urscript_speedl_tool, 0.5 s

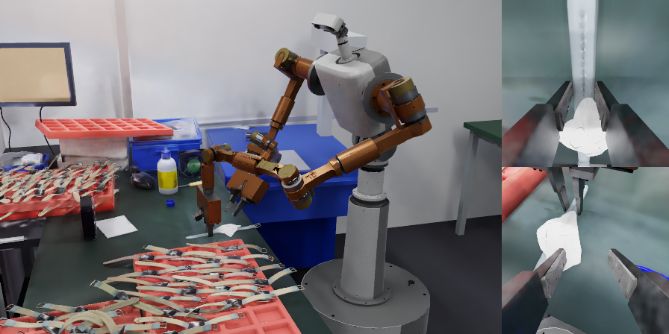R -71 810 1755, -54 73 -42, -62 -1 79, 42. L -146 848 1662, -1 100 0, -34 0 94, 20. Camera 860, 0 34 94, 100 0 0

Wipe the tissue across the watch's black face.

speedl(in_tool([0.029, -0.025, 0.041, 0.00, 0.00, 0.00]), a=5) # right
rq_move(146) # right
speedl(in_tool([0.000, 0.000, 0.000, 0.00, 0.00, 0.00]), a=5) # left
rq_move(201) # left
